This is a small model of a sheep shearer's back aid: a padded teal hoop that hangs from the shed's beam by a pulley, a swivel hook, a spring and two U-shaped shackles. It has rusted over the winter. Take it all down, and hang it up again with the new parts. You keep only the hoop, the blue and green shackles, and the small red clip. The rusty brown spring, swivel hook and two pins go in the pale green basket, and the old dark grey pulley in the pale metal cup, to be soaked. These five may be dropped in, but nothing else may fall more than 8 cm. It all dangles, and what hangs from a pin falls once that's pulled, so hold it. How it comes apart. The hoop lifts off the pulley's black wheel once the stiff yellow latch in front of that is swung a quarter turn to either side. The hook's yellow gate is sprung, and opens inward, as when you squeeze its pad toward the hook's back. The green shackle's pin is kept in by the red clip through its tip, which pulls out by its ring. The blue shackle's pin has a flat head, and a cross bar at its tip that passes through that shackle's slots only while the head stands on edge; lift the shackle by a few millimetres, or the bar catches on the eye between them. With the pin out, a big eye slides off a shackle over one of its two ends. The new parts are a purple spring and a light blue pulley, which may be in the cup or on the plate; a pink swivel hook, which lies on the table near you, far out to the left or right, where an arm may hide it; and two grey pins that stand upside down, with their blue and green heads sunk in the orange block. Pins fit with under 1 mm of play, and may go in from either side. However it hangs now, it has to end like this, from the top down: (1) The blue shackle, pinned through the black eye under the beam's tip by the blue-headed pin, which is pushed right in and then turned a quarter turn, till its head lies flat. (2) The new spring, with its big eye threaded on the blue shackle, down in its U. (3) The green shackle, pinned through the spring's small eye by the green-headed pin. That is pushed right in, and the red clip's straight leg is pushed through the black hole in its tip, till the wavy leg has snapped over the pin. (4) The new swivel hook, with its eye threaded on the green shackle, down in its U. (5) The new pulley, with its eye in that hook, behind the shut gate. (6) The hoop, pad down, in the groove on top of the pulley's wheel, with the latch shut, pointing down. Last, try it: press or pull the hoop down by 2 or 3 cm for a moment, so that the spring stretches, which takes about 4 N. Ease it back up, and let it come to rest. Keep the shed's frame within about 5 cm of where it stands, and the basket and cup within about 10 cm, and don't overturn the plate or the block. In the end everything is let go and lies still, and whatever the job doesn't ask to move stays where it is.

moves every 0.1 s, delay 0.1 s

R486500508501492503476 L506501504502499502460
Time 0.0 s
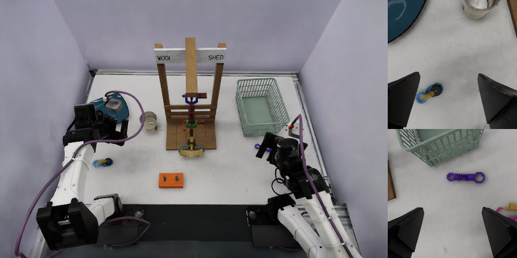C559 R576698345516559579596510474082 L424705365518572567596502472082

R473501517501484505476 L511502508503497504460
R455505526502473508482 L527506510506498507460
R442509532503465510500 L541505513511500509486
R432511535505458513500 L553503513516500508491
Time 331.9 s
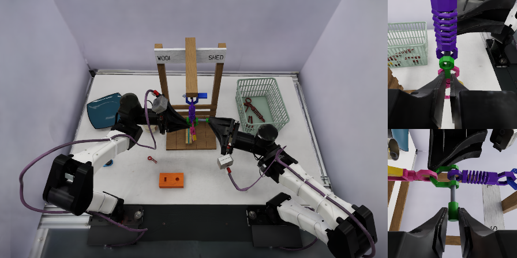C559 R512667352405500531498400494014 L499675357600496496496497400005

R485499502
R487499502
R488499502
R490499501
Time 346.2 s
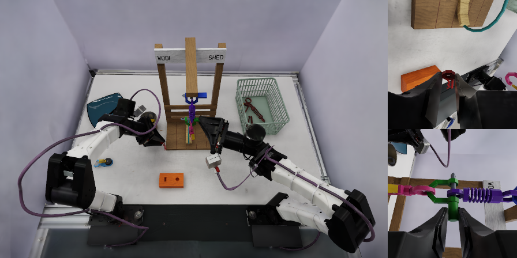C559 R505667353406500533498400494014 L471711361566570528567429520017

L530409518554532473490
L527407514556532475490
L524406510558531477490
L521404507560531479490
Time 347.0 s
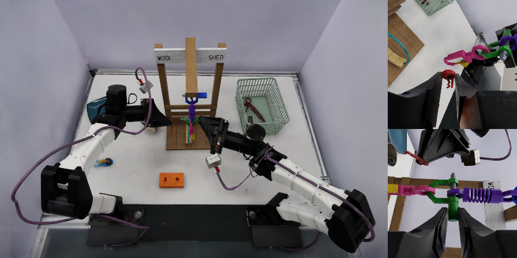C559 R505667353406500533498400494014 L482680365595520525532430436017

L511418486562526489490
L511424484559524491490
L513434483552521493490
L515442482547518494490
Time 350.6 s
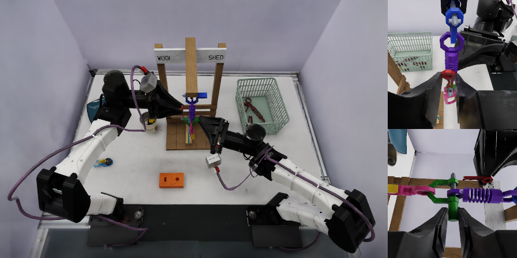C559 R506667353406500533498400494014 L493654359600498498498496400017

L499508502
L499510501497501499490
L499511500496501499490
L499511499497501500490
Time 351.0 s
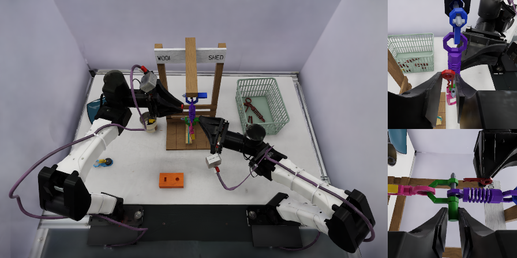C559 R506667353406500533498400494014 L493654360600497497497496400017

L499509499497501500490
L499508499
L499508499
L500508499
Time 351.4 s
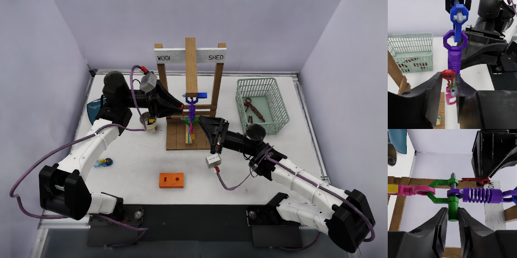C559 R506667353406500533498400494014 L493655360600497497497496400017

L500508499
L500507499
L500505499
L500502499
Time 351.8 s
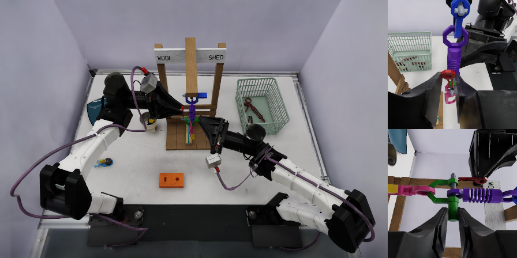C559 R506667353406500533498400494014 L493656360600497497496494400017

hold
hold
hold
L500501500
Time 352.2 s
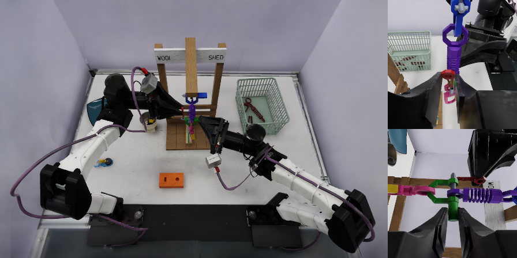C559 R506667353406500533498400494014 L493657360600497497496493400017

L500503500
L500505500
L500506500
L500504500
L500502500
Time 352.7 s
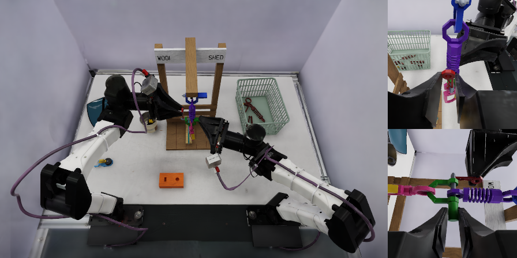C559 R506667353406500533498400494014 L493658360600497497496493400017

hold
hold
hold
hold
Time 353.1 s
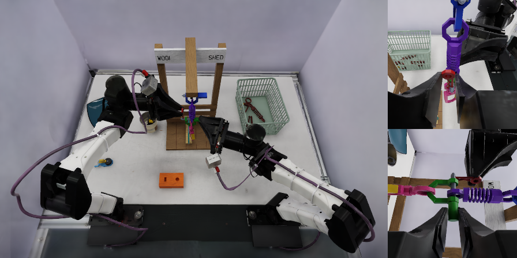C559 R506667353406500533498400494014 L493658360600497497496494400017

L500503500
L500505500
L500507500
L500509500
L500509500
L500508500
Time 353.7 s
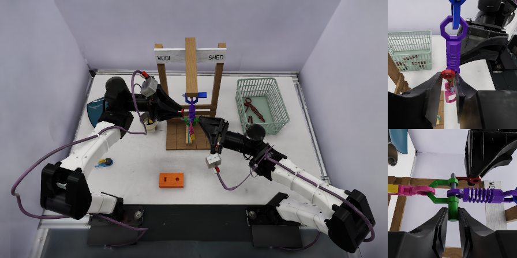C559 R506668353406500533498400495014 L493659359600496496496496400017

R500498500 L501507500
R500497500 L500506500497500501490
R500497500 L500506500497500501490
R500497500 L500506500497500501490
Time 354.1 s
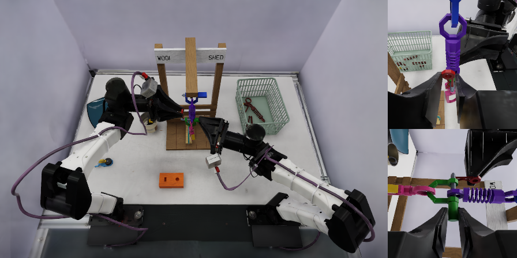C559 R506668353406501533498400495014 L493660359600496496496496400017

R500497500 L500506500497500501490
R500497500 L500505500497500501490
L501503500
L501498501
L501497501
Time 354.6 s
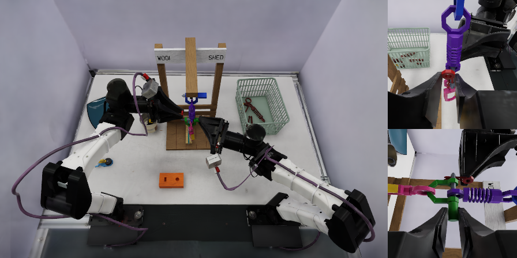C559 R505667353405500532498400494014 L493662359600497496496493400017

L501497501
L501497500
L500497501
L500497501
L500497501
L501497500
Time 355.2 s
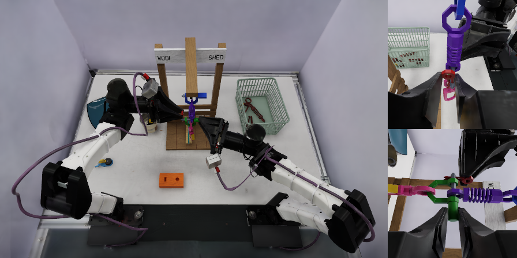C559 R505667353405500532498400494014 L493662359600497496496492400017

L500497501
L500497501
L500497501
L500497500
R500500500500500499517 L500497500502500499515
R500500500500500499517 L500497500502500499515
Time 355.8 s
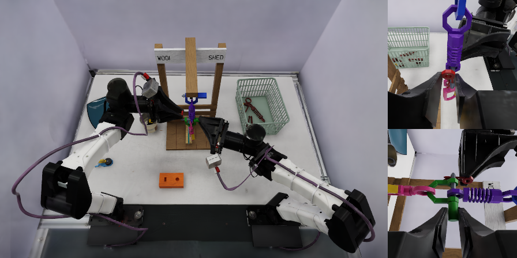C559 R505667353405500532498400494014 L493662359600497496496492400017

R500501500500499499516 L500497500502500499514
L499497499
R503500498499499500500 L495497499
R505500495 L492497499500500500500
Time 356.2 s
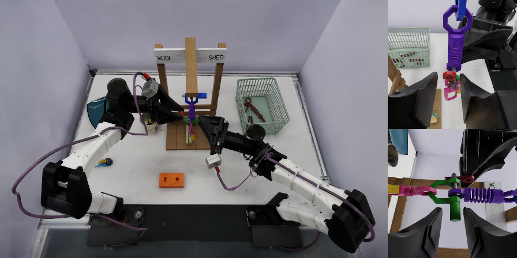C559 R505668353405500532498400495029 L493662360600497496496493400031

R509500494496497501500 L485501500496499500500
R513501493494496502500 L480504500492498501500
R513508494487494503500 L475509501485496501500
R511514494480492504500 L473516502478494501500
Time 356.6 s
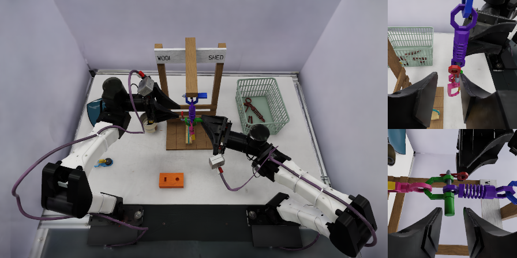C559 R509665352405498532500400495029 L488661362600497500500490400031

R506521494471489505500 L471524503469490501500
R504526495464487506500 L471528504463487501500
R499529497457485507500 L471532504457483501500
R495532499452483507500 L472535505453480501500
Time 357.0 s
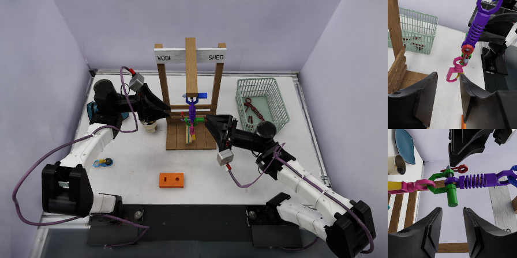C559 R512668353403500526506402520029 L479667366599499513512464407031

R493530500449483507500 L471541506450477501500
R494523499449483507500 L470545507448475501500
R495514498450483507500 L467549505448473501500
R496508497451483507500 L466551503448472501500
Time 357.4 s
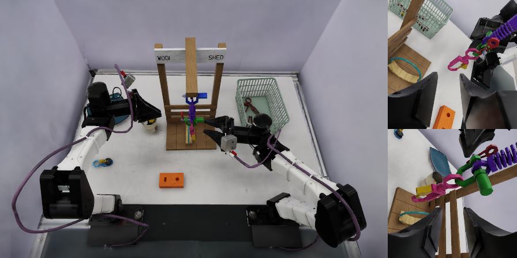C559 R511679356401505513505424565029 L469676370593510534531430435031

R496508497452482505500 L464552499449470501500
R496509496452482503500 L463552496450470502500
R496509496455483501500 L462553492451469502500
R497509495458484500500 L461553489452468503500
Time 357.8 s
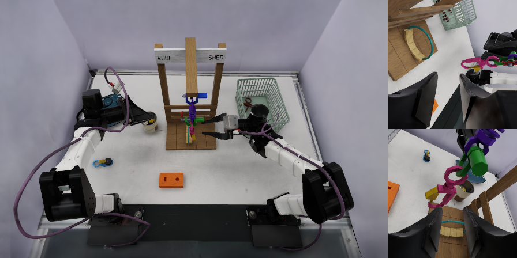C559 R509683359400503499498461592029 L458689373580531551545413482031

R499507495465486499500 L459553485453467504500
R500507496470488499500 L458553481454467505500
R502503497478491499500 L456551477454466505500
R502501498484493499500 L456550474455466506500
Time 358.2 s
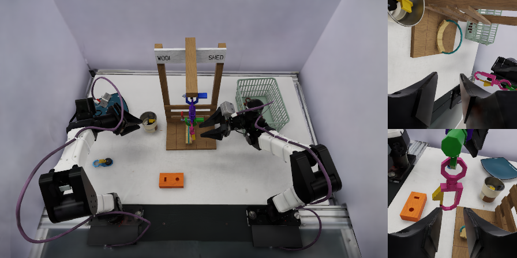C559 R508687359401502488488491599029 L445701371560556557547418532031

R503499499490495499500 L455547471455465506500
R503497500494496500500 L454544470456464507500
R503498501497497500500 L453539468457463508500
R504500501497498500500 L452533467459463509500
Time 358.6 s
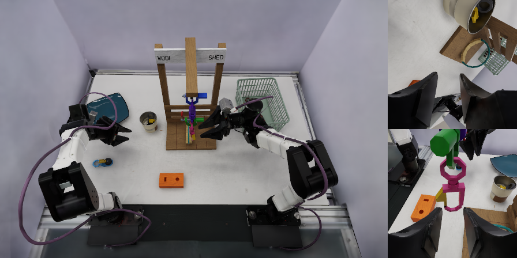C559 R508687359401501485485498599029 L431714365537581546534442574031

R504501501 L451528465461462510500
R504501502 L451526462461462511500
R503501502 L454522462464464510500
L458519463467467510500
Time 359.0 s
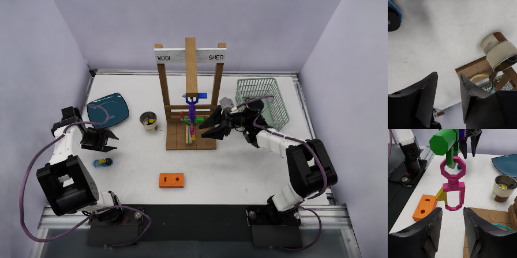C559 R509687359401501484484500599029 L416721358515595526508473596031

L465514466472472509500
L471511468476476508500
L480507474481482506500
L486504478485486505500
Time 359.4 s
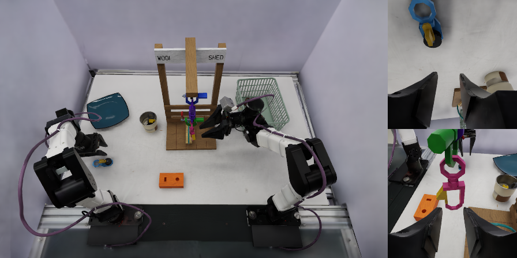C559 R509687359401501483483500599029 L407725352503600508486493599031

L493502482489491503500
L497500485492494501500
L499500487493496500500
L500500489494497499500
